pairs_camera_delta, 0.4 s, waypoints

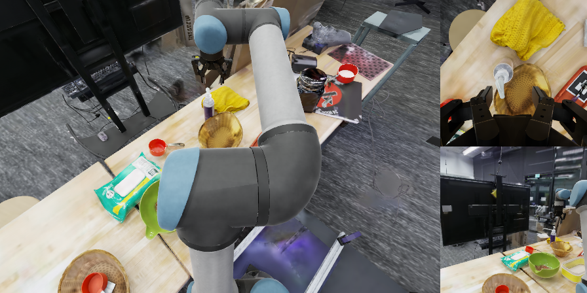R -27 -245 753, 0 51 86, 100 4 -2, 55. Camera 771, 0 -52 -86

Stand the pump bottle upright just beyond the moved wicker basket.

position x=-21 y=+40 z=+72 rotation rx=-0.4 ry=-3.8 rz=-6.5 grip=-1
